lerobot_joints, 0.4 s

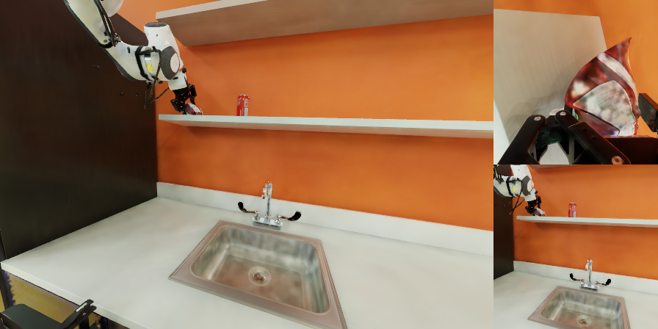R joints 13 4 1 -102 -1 158 112, 742 184 551, 76 19 -62, 65 -25 72, 71. Camera 18 -328 420, 95 26 -16, 27 -96 5
{"j1.pos": 12.6, "j2.pos": 4.2, "j3.pos": 1.3, "j4.pos": -102.0, "j5.pos": -1.2, "j6.pos": 158.1, "j7.pos": 112.2, "grip.pos": 80}

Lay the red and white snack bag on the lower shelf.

{"j1.pos": 12.6, "j2.pos": 0.1, "j3.pos": 1.3, "j4.pos": -104.8, "j5.pos": -0.8, "j6.pos": 156.6, "j7.pos": 111.9, "grip.pos": 84}
